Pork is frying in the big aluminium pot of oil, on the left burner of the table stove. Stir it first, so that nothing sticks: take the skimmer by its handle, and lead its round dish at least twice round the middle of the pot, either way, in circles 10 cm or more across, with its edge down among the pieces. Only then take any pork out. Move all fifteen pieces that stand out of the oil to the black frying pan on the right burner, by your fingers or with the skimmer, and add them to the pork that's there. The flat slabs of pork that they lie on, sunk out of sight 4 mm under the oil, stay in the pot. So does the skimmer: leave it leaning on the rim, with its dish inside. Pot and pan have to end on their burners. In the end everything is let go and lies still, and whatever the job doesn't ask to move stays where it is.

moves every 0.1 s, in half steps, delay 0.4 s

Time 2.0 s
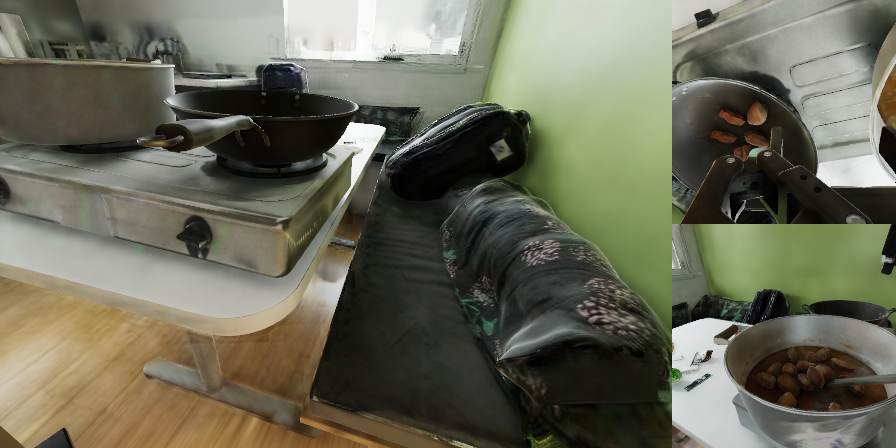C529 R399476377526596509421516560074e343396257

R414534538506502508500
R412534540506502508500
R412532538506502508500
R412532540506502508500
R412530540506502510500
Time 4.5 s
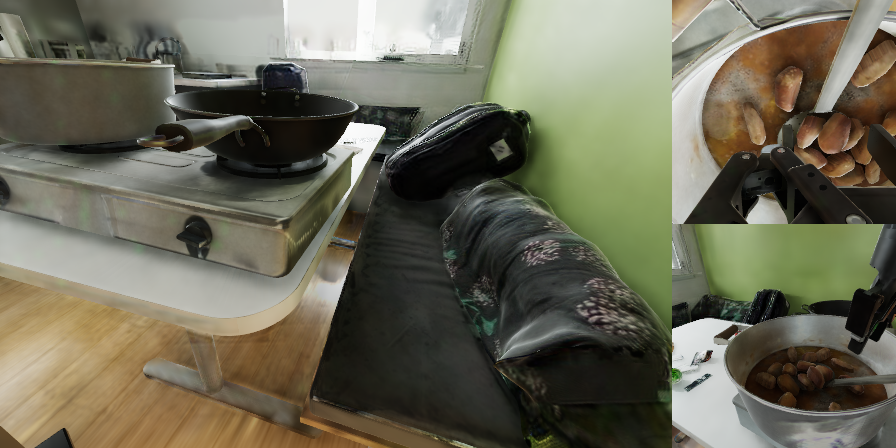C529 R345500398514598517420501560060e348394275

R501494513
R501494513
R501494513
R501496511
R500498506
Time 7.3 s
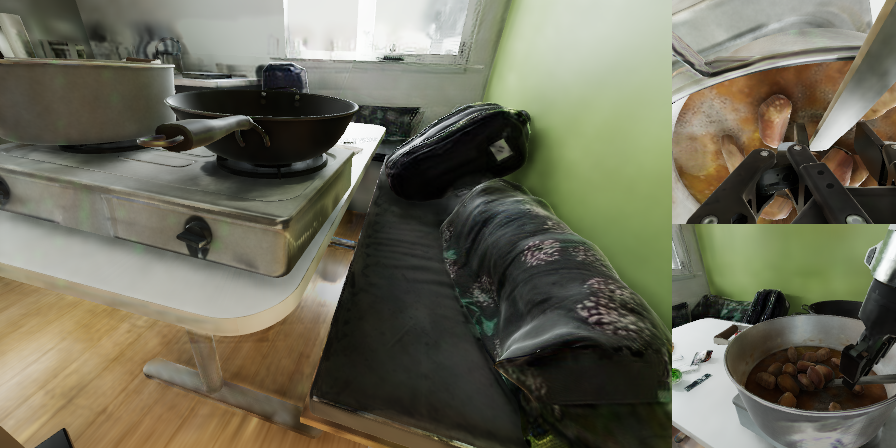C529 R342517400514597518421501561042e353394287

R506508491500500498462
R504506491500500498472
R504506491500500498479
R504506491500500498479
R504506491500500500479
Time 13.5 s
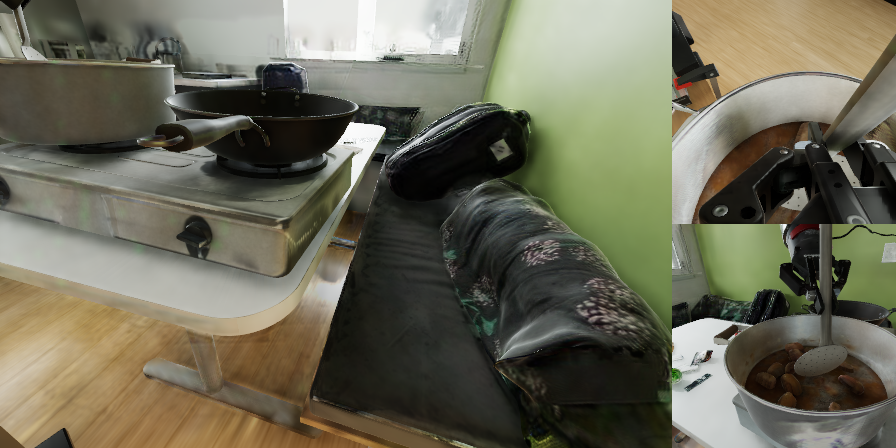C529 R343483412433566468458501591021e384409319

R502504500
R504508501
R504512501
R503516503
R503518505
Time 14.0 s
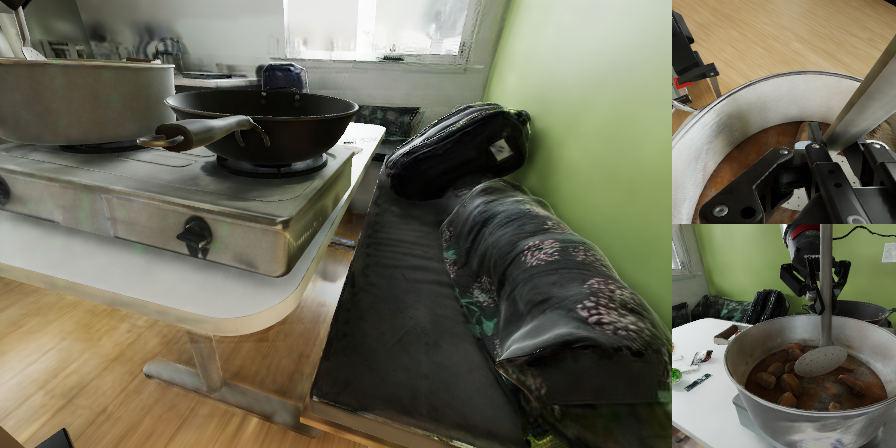C529 R343483412433566468457500590021e384409319

R504520507
R504522507
R506524510
R506524510
R505524512
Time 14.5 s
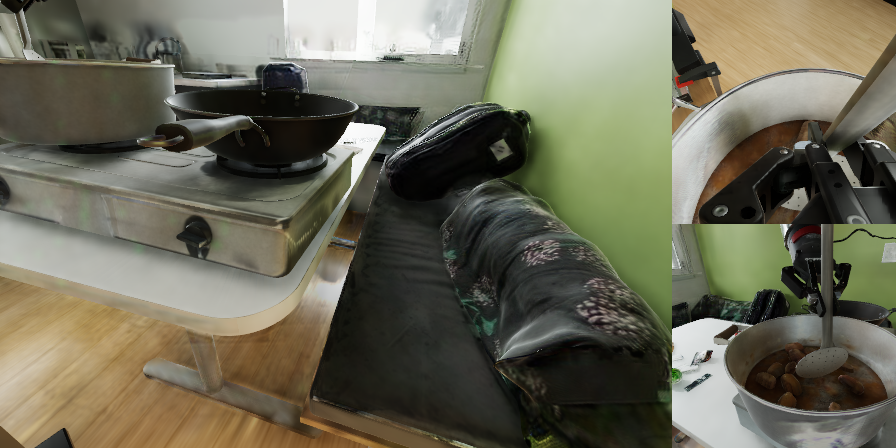C529 R344485412432566467457500590021e384409319

R505526512
R505526514
R507528514
R507530514
R507530514503500495490
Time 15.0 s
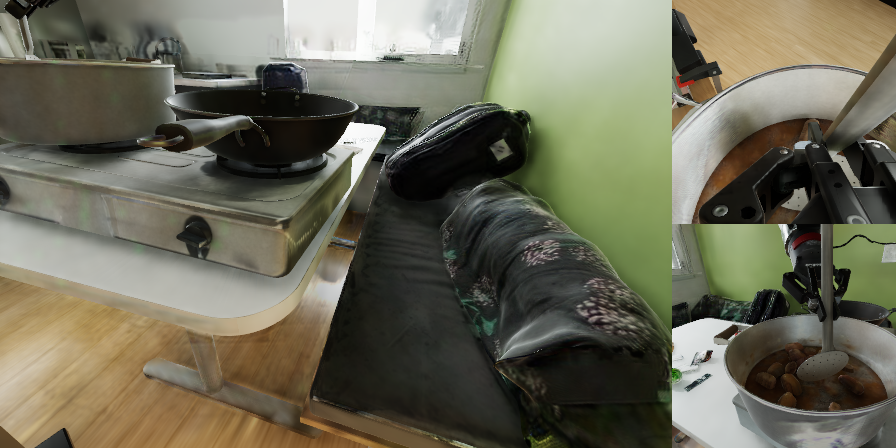C529 R345487411432565466456501590021e385410320

R509530515503500495490
R509530515503500495490
R509532513503500495490
R500500500500500500490
hold
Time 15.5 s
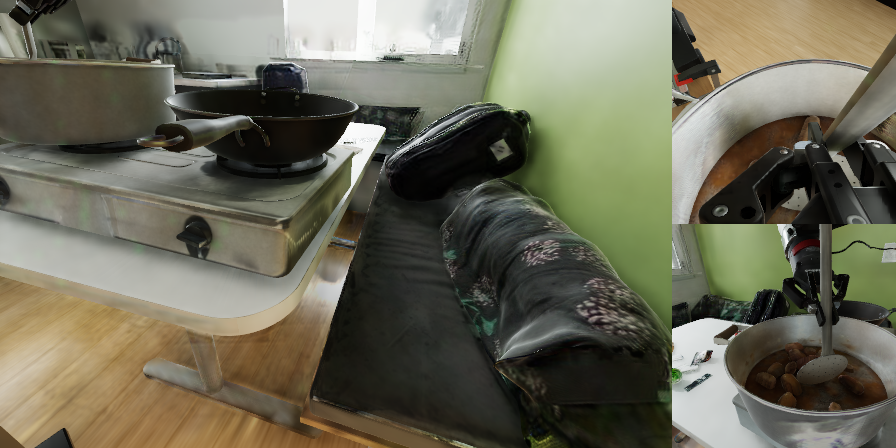C529 R345489412431564467457501590021e385411321

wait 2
R500494500
R500488500
R515488508
R529488516500500498490
R554490530503500497490
R576492542
R578498544
R584504550
R587508555
R580510551
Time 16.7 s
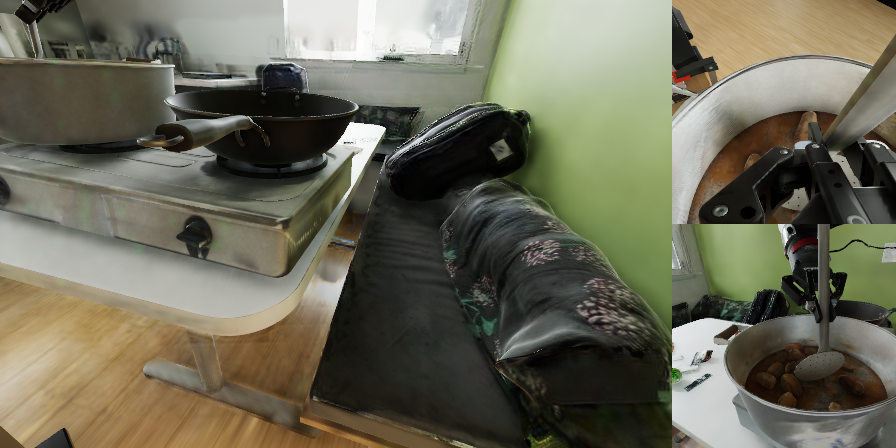C529 R349487414431565469458499591021e387412322

R584512558
R591514564500498494490
R578516559500500492490
R560520550501502490490
R542522537501502490490
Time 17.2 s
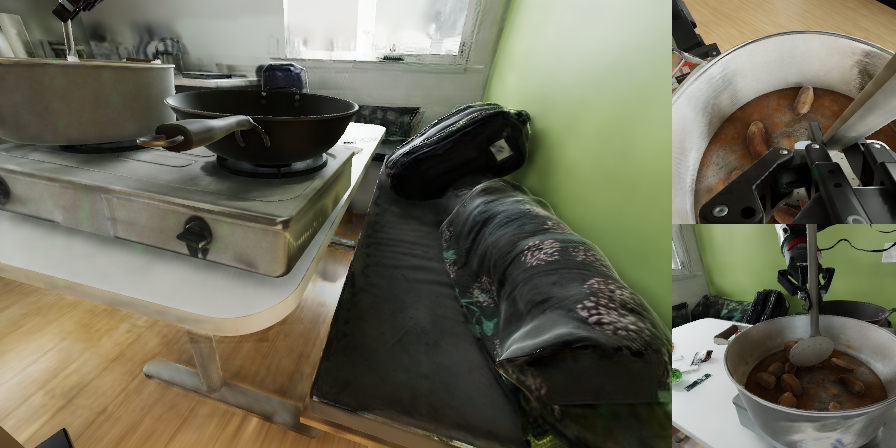C529 R361486420430564468457499590022e392419327

R510522517499502489490
R489520501499502489490
R462518486499502489490
R441518473499504489490
R431516464499504489490
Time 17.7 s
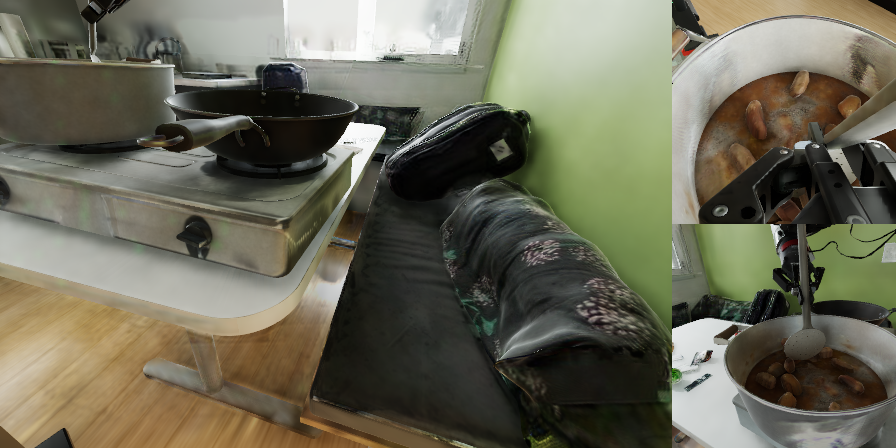C529 R368486424430563467456498590022e394426332

R419514455500504492490
R412514449500506494490
R416514448499506496490
R417516446499506496490
R417518446499506496490
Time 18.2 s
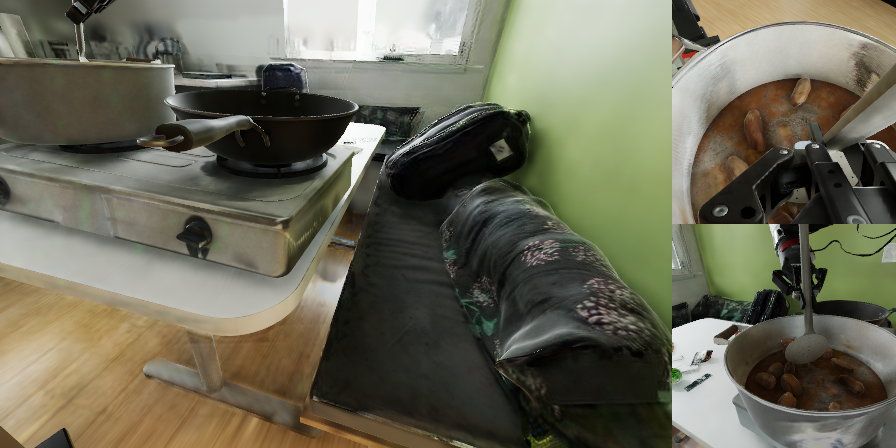C529 R359486421432565466455499589022e391420329

R424514450501506496490
R452510438501506494490
R480508425503504495490
R526506428503504495490
R562504435505506495490
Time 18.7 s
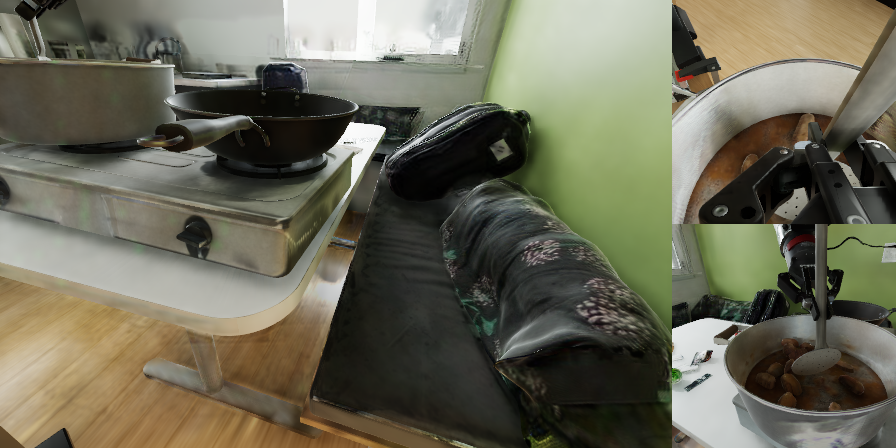C529 R343487412432564465455500589022e385411321

R576504451505506495490
R591506465503504497490
R597508475
R591508484
R590508504
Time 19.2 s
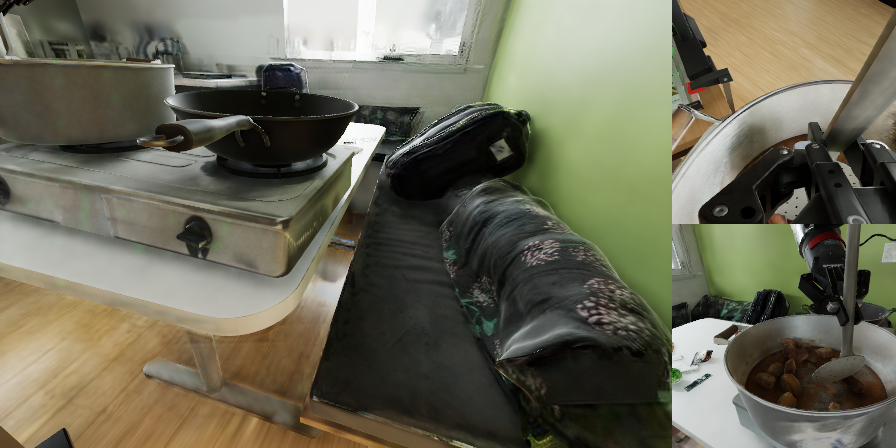C529 R345487402432565467456500590022e381404313

R591506525497496495490
R592510536498496493490
R588514559498496493490
R578516573497496495490
R570518582497498495490
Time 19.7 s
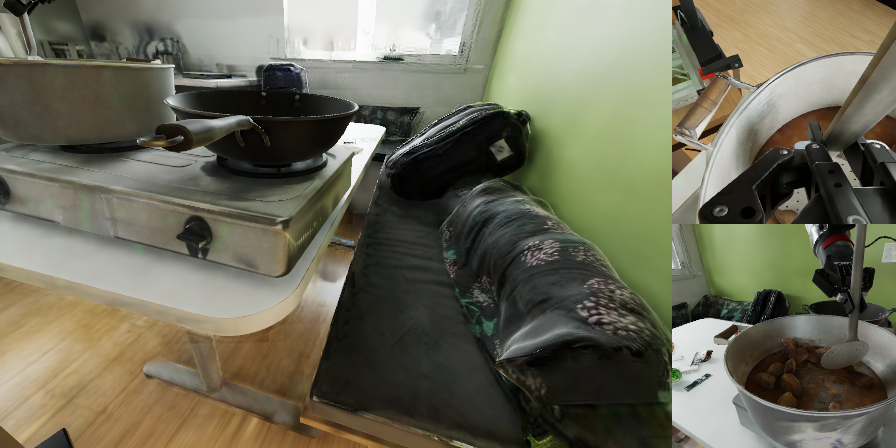C529 R359486399430565470458498591022e384404311

R552518571497498495490
R533518566495498495490
R518514560496498493490
R511510554496498493490
R508508549496498493490
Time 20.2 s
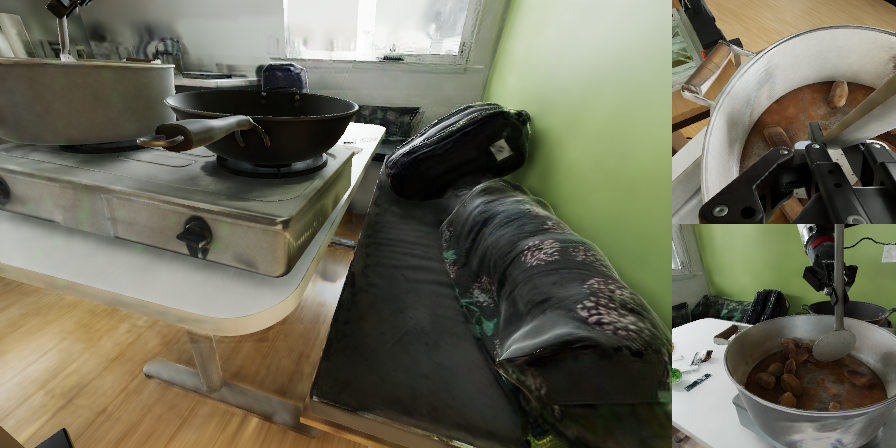C529 R370486408430565470458497591022e390410317

R508508541496500493490
R512508536496500493490
R513508532496500493490
R513508530495500495490
R513508530495500495490
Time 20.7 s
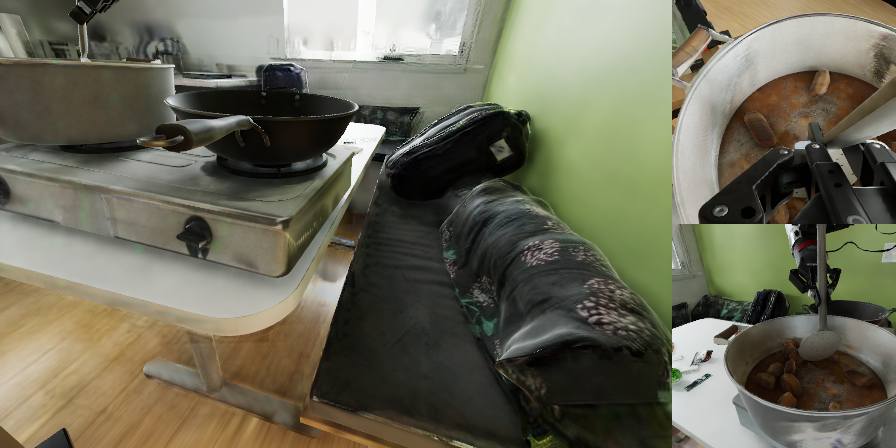C529 R370487416431565469457497590022e393417324

R512510526495500495490
R514510520494500492490
R515510516496500493490
R515510512496502493490
R516510510496502493490
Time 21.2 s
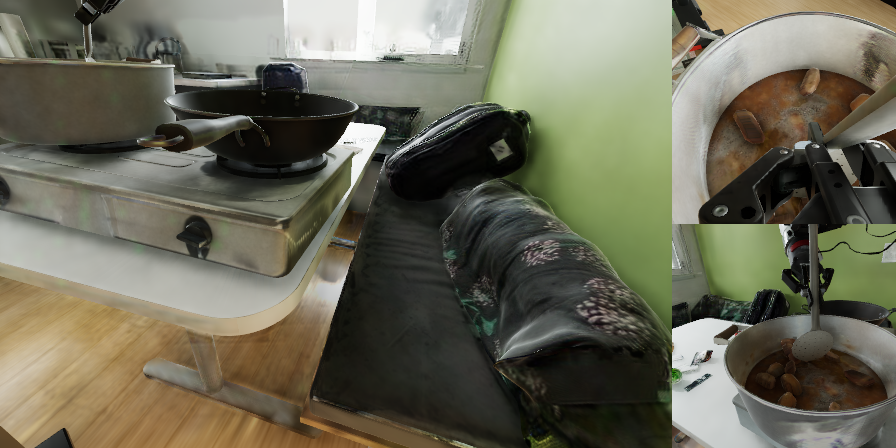C529 R369487420431565469456497590022e393420327

R516510510496502493490
R515508508495500495490
R513508507
R513508505
R512508503
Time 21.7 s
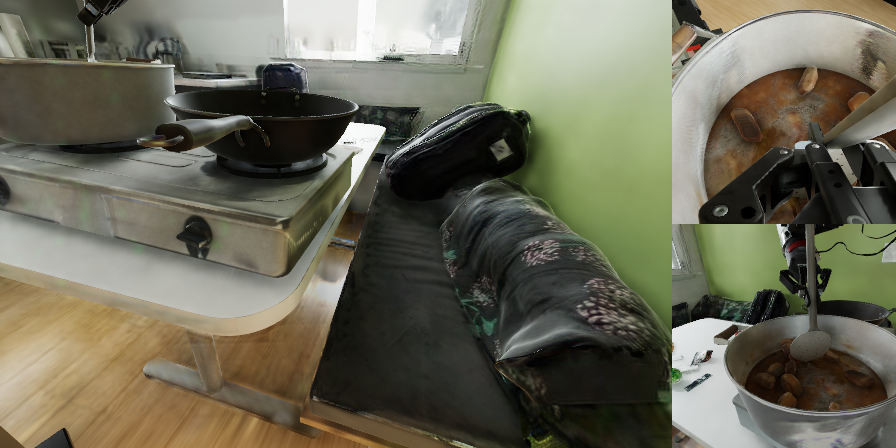C529 R369487421431565468457498590022e394421329

R510506502
R508506500
R508506500
R506504500
R506504501
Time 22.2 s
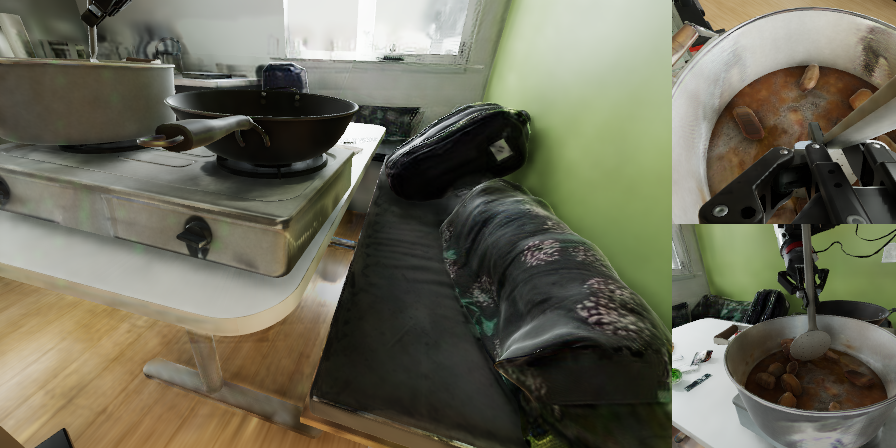C529 R370487421432565467456500590022e394424330

R506504501
R504504501
R504504501
R504504501
R509504480
R515504458
R509504432
R501504405
R479502396
R450496388
R418498393
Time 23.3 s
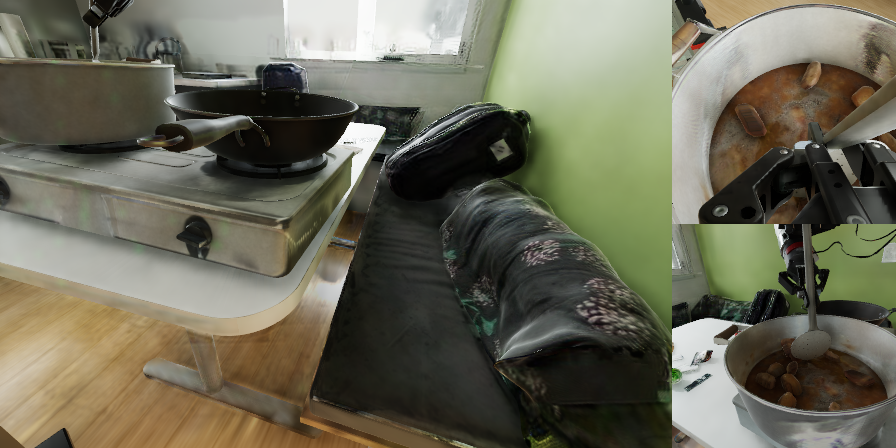C529 R371488420432565466456501590021e394422329

R392498407
R385496426505502505490
R377494448506504508490
R372494466506504508490
R374494476504504507490
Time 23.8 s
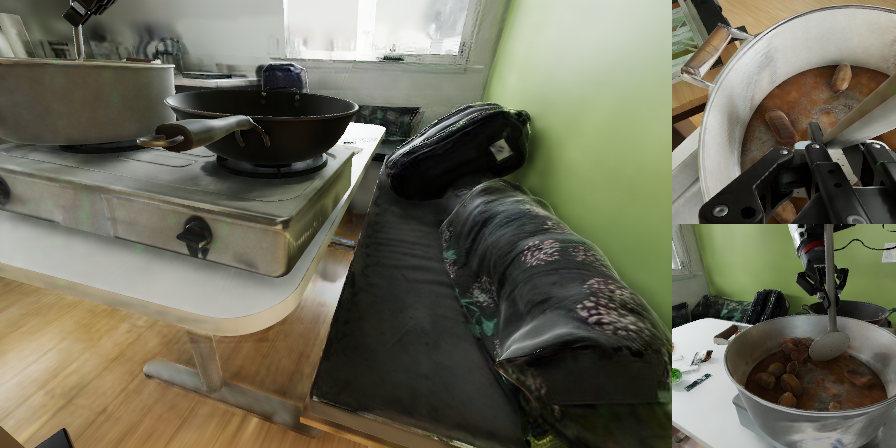C529 R369489407435567465456504590022e390412320

R377494496502504507490
R379494513502506509490
R383494524501506511490
R393496541499506510490
R407496559499504512490
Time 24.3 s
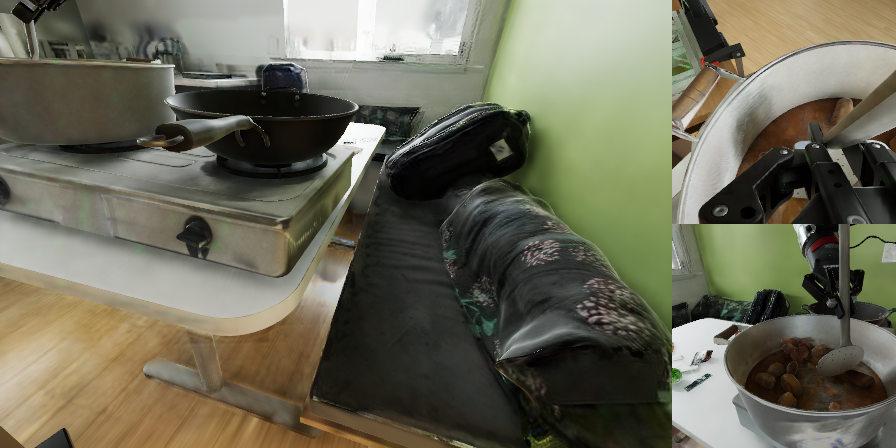C529 R352489404436569466455502589022e382406315

R418492572499504512490
R443492587499504512490
R464492594497502512490
R478494596498502510490
R502494589498500510490
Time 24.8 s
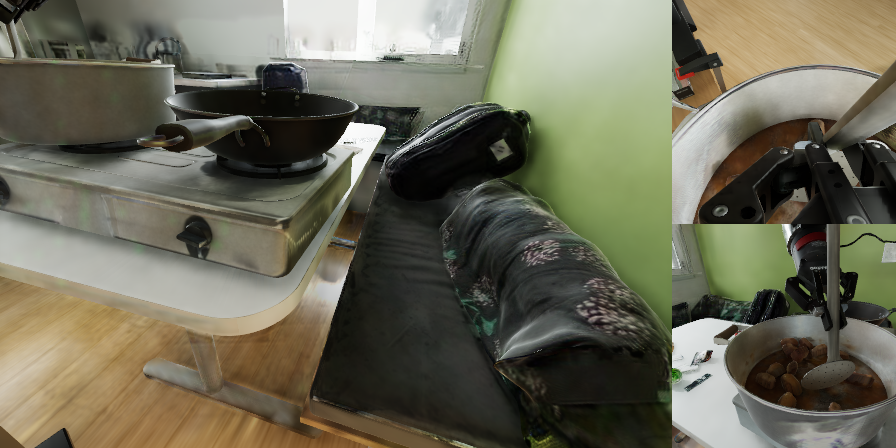C529 R338489412436570467456501590022e380408319

R525492583497500512490
R536492577499498510490
R554492565499498510490
R563494553500498508490
R568494542500500506490
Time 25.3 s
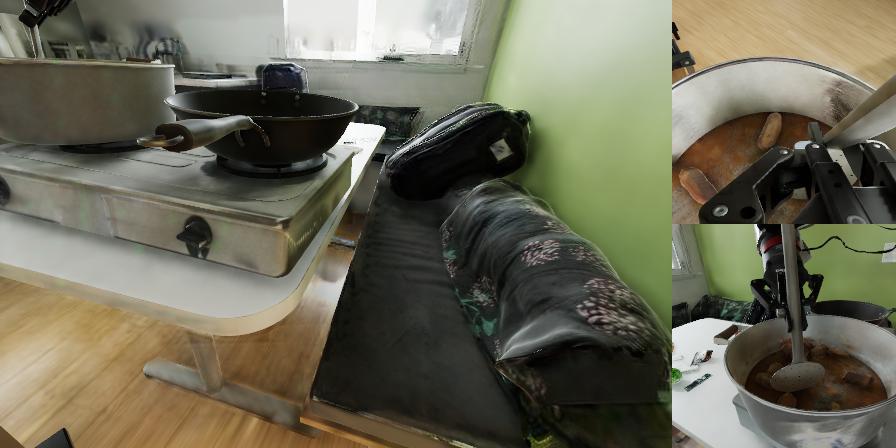C529 R338489427435569468457502590022e383419331

R576494525
R582494510
R583494498
R586494476
R587494458
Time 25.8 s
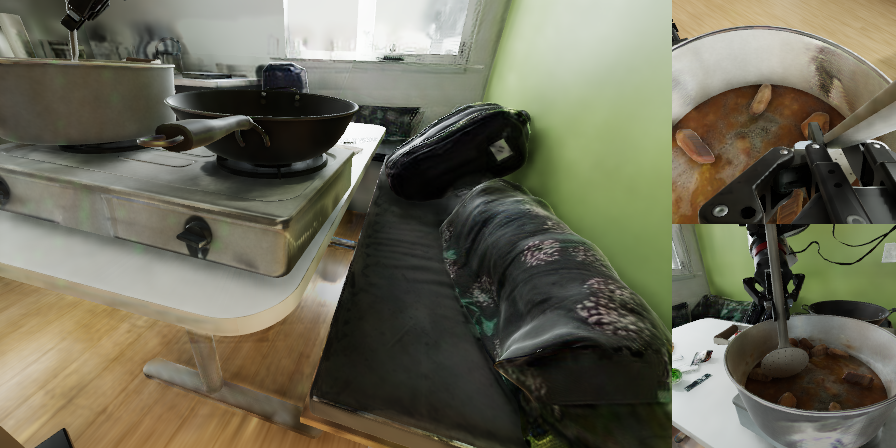C529 R351489435433567468458501591022e388431339

R580496444
R568494420
R556494399
R552496385
R534496374
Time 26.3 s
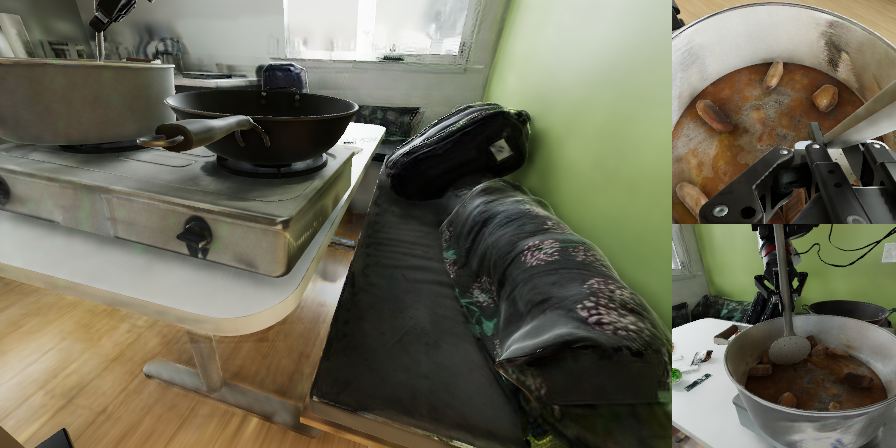C529 R365489434432566469458500591022e392434339

R512494369
R493494370
R463490377
R436490387
R420490399
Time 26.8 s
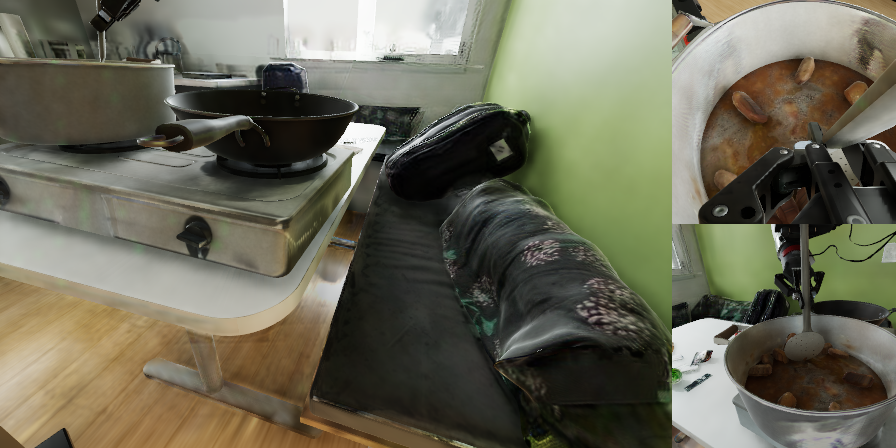C529 R372489421432565467456500590022e394424330

R394492420505502505490
R382494437504502507490
R376496450506502508490
R373496472506502508490
R373494489504504507490
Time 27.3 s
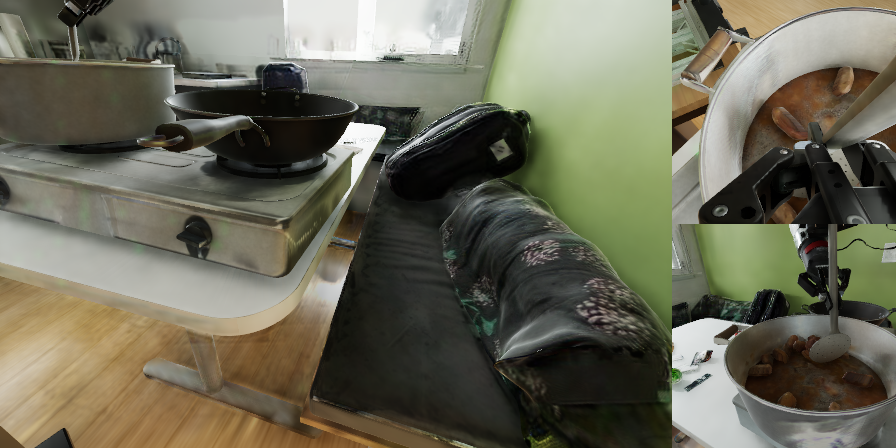C529 R367489406435568465456504590022e389411319

R378494500504504509490
R386492519502506509490
R390492534499506510490
R396494544499506510490
R414492565499506512490
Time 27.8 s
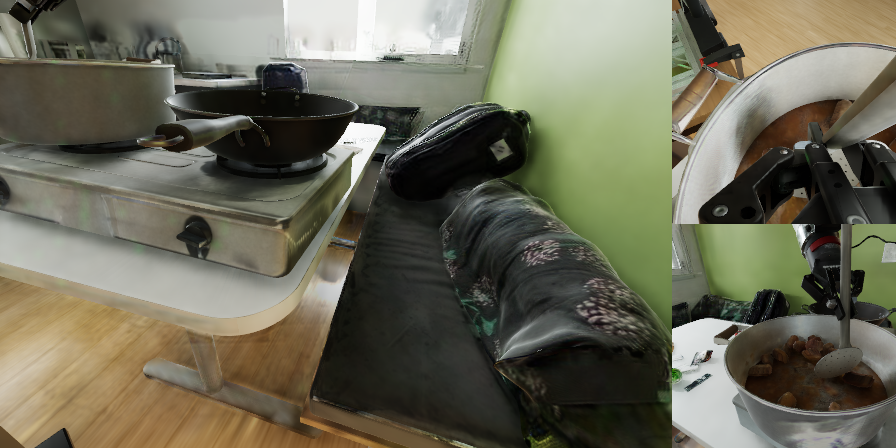C529 R350489404436569466454502589022e382406315

R431490584499504512490
R448490590499504512490
R479494592497502512490
R500494591497502512490
R511494581495500511490
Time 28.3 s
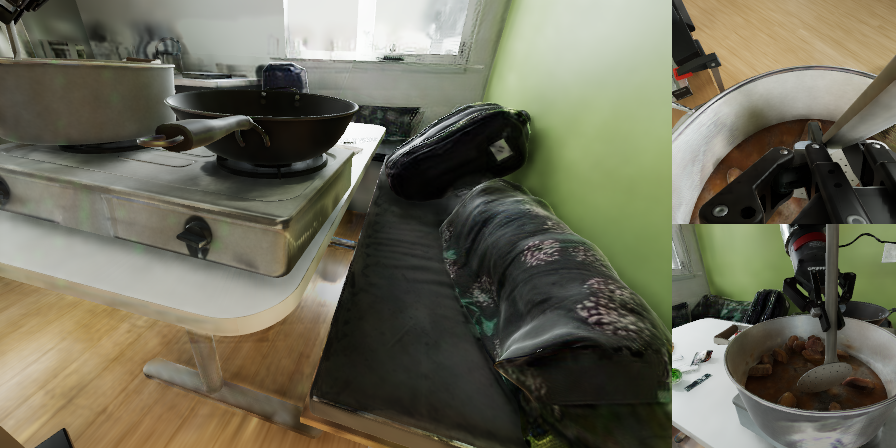C529 R337489414436570468456501590022e381410321

R531490566495498511490
R546488555495498511490
R546488545498498510490
R554488530498498508490
R560490517498496508490
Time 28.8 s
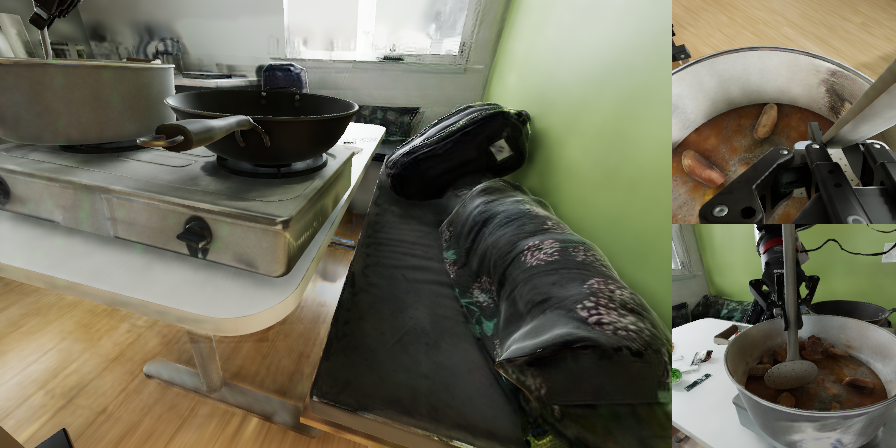C529 R341490429435569469458501591022e384420332

R537490507498496508490
R536490495498496508490
R534490488500496508490
R535490482500496506490
R525490482500496506490
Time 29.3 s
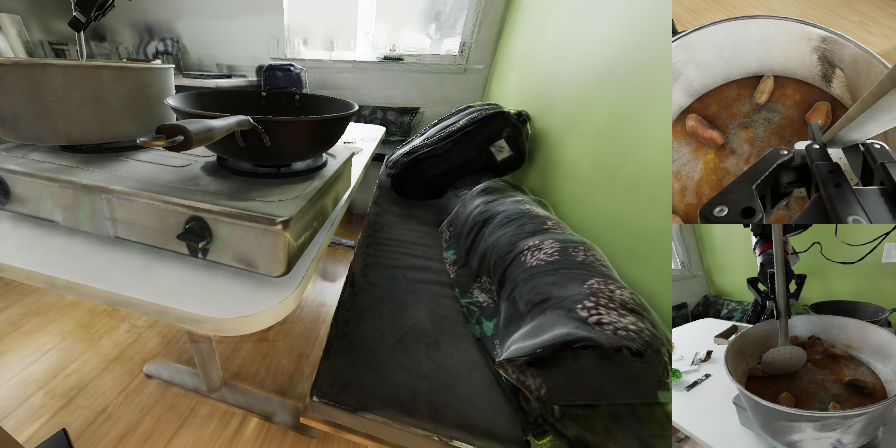C529 R355490434434569469458501591022e388430338

R518488476500494508490
R513488472500494508490
R509488471500494508490
R507488471500494508490
R506490468500494508490
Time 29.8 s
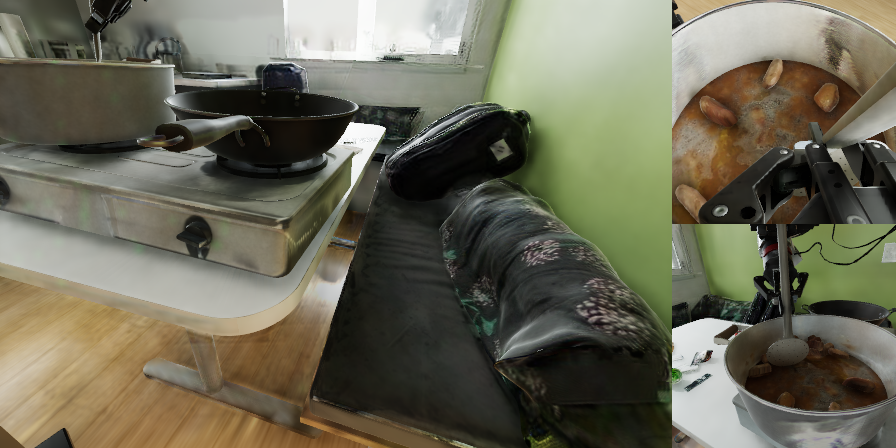C529 R362490434434569469459502591022e390432339

R504490466500494506490
R505490464500494506490
R503490464500494506490
R499490465500494506490
R494490466500494506490
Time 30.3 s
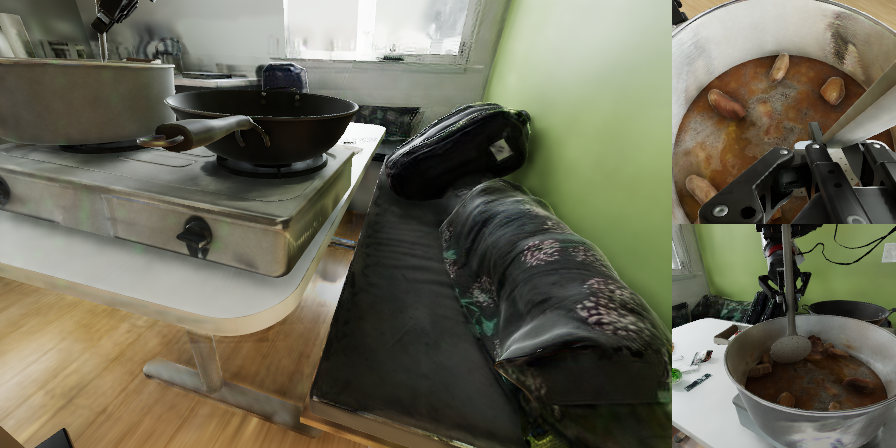C529 R366490433434568469459502591022e392432338

R492490467499494506490
R489490468499494506490
R489490468499494506490
R489490470499494506490
R486490472499494506490
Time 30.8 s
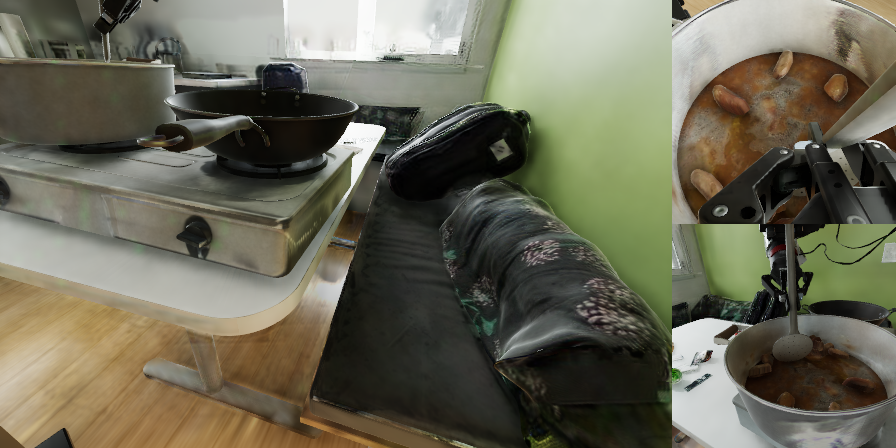C529 R368490432434568469459501591022e393432337

R484490475499496506490
R484494483499498506490
R484496490497500505490
R488500497
R491502502
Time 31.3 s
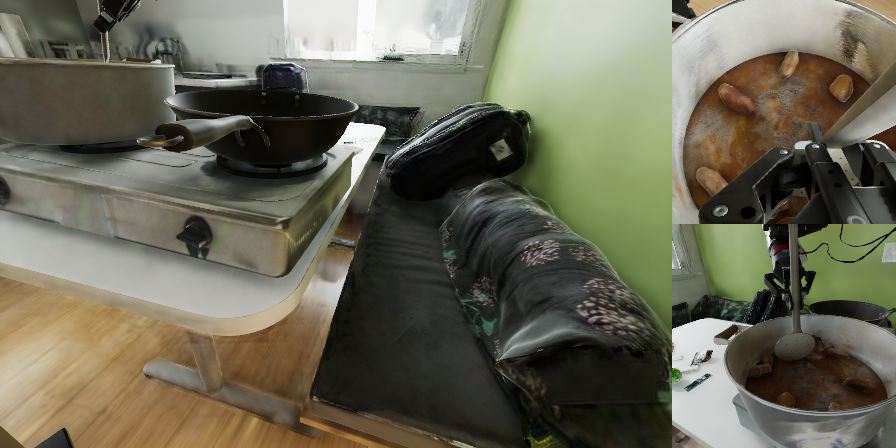C529 R368489429434568468457500590022e393430336

R495502505
R498500508
R498500508
R500500508
R500500508
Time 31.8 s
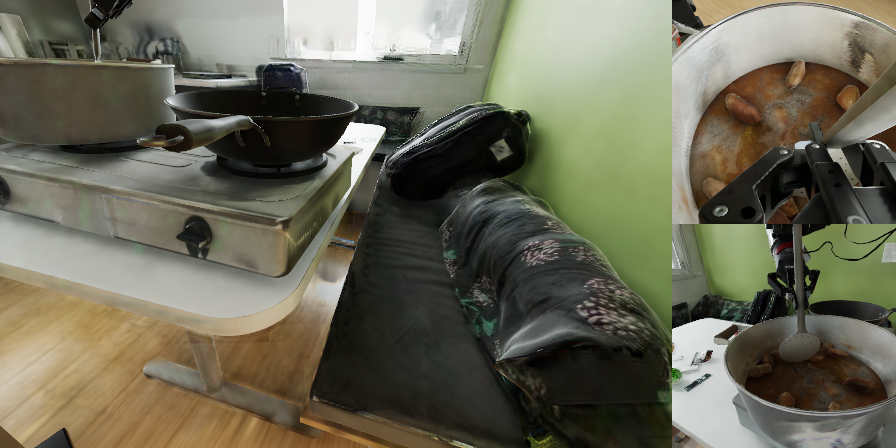C529 R366488427433566467456501590022e392428335

R500500508
R500500508
R500500508
R500500508
R500502506
R499502506
R497502503
R497502503
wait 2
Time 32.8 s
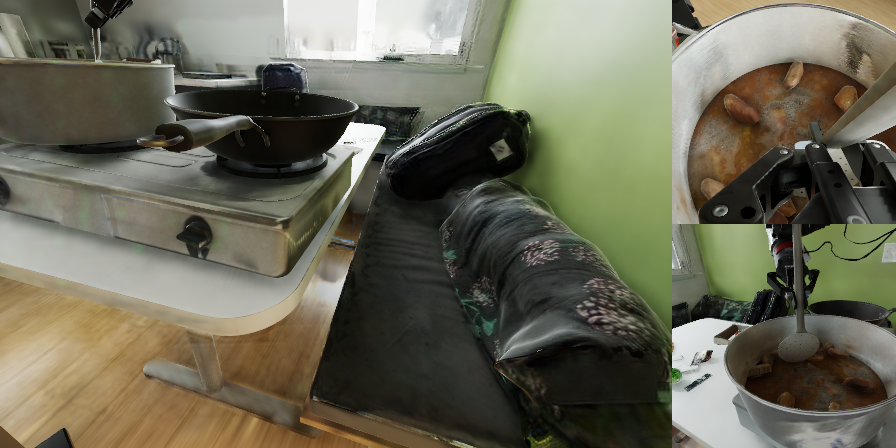C529 R367488428433566468457500590022e393428335

hold
hold
hold
hold
hold
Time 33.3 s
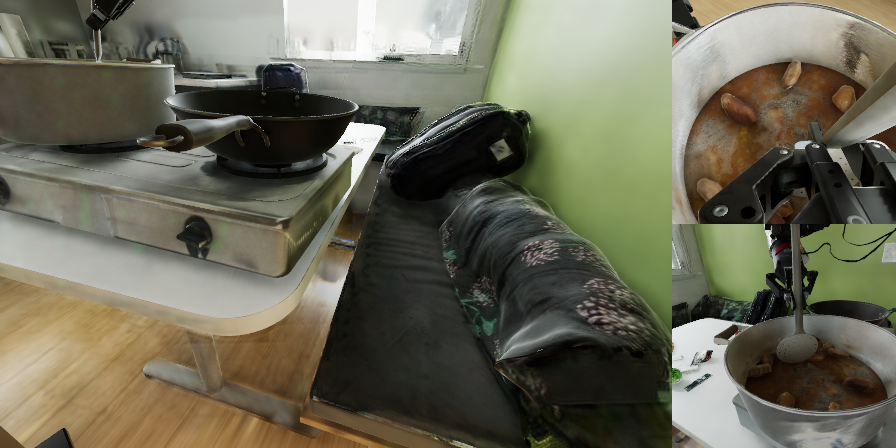C529 R366488428432566468457500590022e393429336

R522500479
R543500461
R552500435
R553500412
R536500391
R521506375
R493512372500498492490
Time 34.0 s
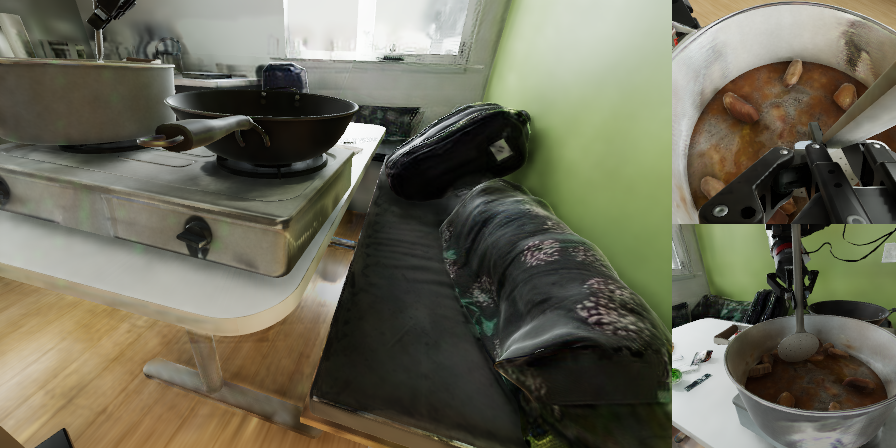C529 R369488427432566468458500591022e393427334

R474514374501500490490
R468516381499498487490
R451516399502500490490
R434516419504500493490
R423516437505502495490
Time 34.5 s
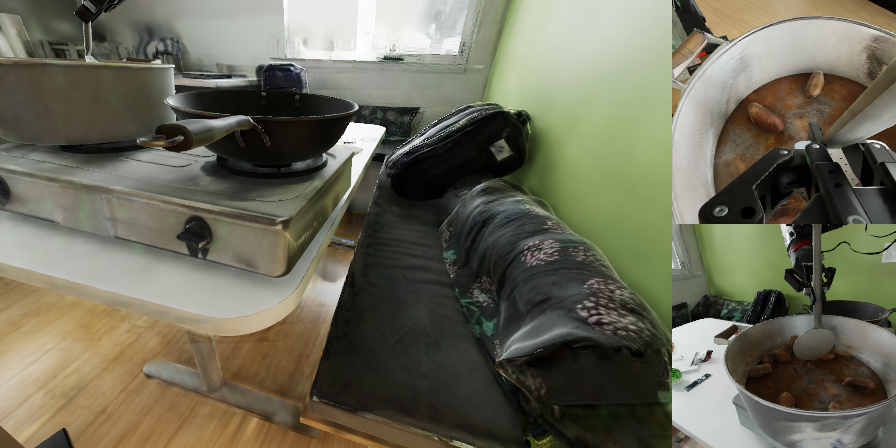C529 R369486414429563467457499590022e393417325

R414516458507502496490
R409516477507502496490
R410514488507502496490
R415514510505502495490
R419512525503504495490
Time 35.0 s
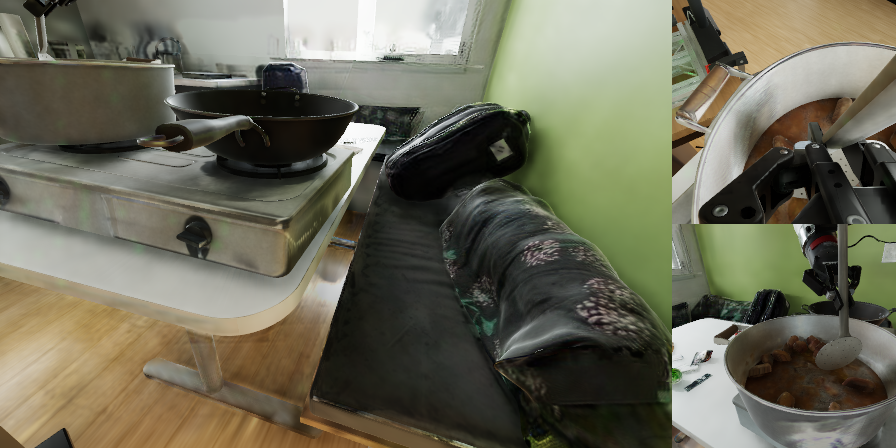C529 R357486403431564465456502590022e385407316

R427512535503504495490
R440512557
R454510577
R465510588
R492514597
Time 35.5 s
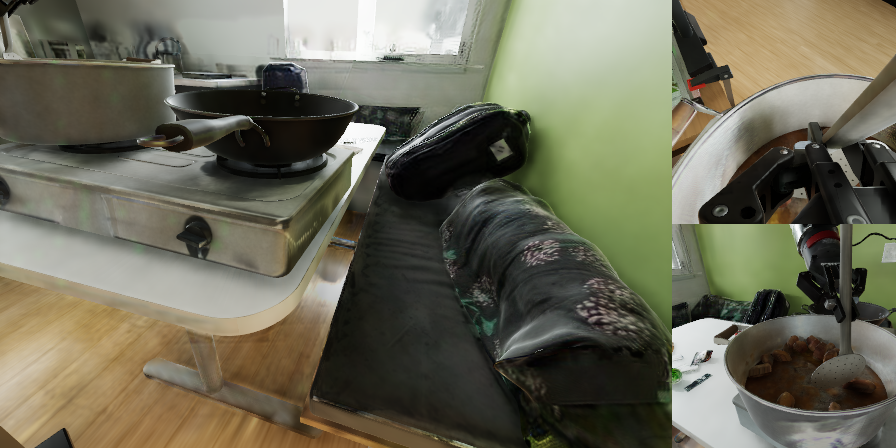C529 R341487405433566466455501589022e380406316

R517518603
R530518600
R553516592
R572516582
R580516574
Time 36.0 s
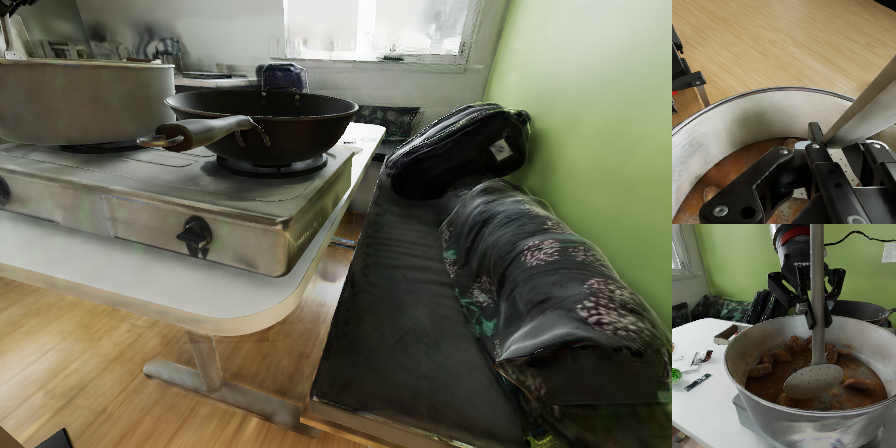C529 R334486418432566468457500590022e381412324

R592518560
R595514540
R592510527
R595506507
R595504491
